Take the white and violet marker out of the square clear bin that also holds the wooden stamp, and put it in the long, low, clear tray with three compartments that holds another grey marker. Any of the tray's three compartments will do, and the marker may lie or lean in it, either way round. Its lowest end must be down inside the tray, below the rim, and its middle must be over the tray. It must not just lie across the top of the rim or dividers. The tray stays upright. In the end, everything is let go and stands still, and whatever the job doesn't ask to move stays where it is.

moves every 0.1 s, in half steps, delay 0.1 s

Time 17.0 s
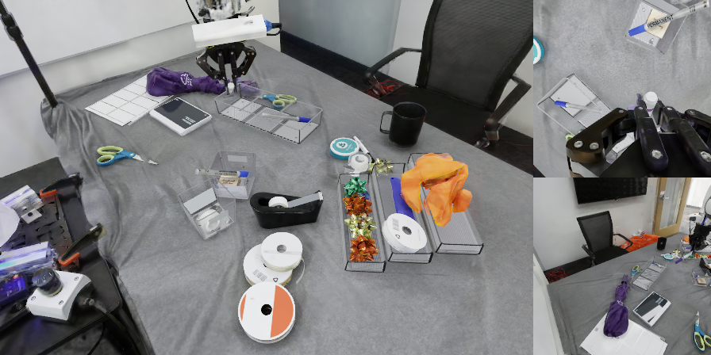C543 R474598440499600507403501474015e379482384

R543518665495442503490
R543528665494442502490
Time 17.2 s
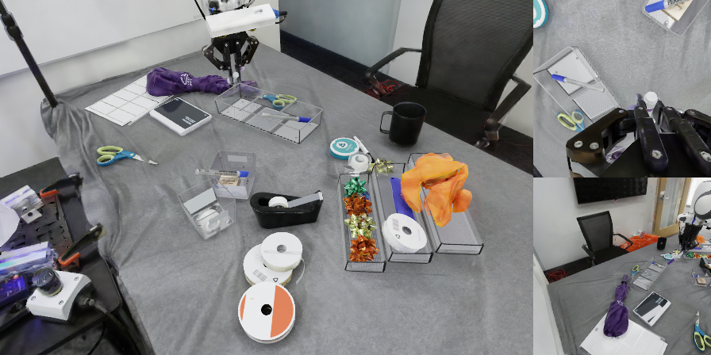C543 R475598453498600507408501460015e383486388

R544538666494442502490
R544568659494442502490
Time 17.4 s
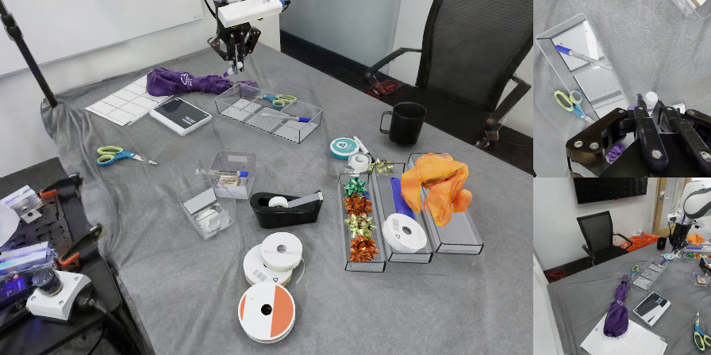C543 R476598465497600508416501446015e388491393

R544592652496442501490
R543614623496448501490
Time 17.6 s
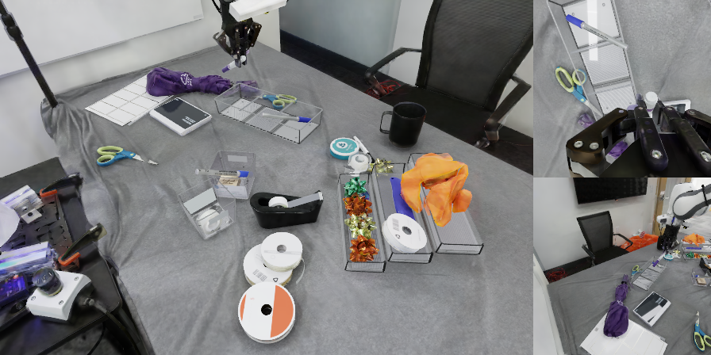C543 R477601478495600508425502434015e393498399

R541624598494454499490
R537608564493470500490
